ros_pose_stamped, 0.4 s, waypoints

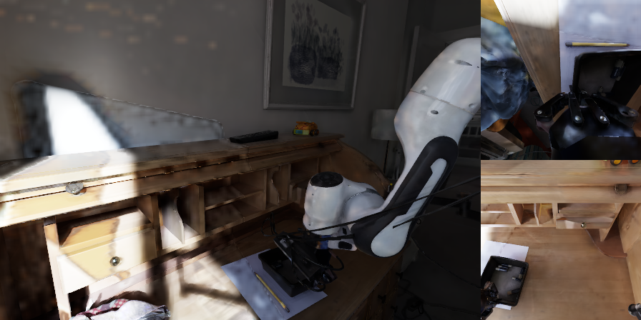R 491 141 54, 14 -19 -97, 97 -19 18, 6. Camera 179 679 539, 75 -63 -21, -65 -76 0
pose: {position: {x: 0.4906, y: 0.1413, z: 0.0537}, orientation: {x: 0.771, y: 0.626, z: -0.004, w: 0.117}}
gripper: {position: 0.0055}

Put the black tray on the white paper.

pose: {position: {x: 0.4793, y: 0.1571, z: 0.0494}, orientation: {x: 0.779, y: 0.614, z: -0.005, w: 0.127}}
gripper: {position: 0.0002}
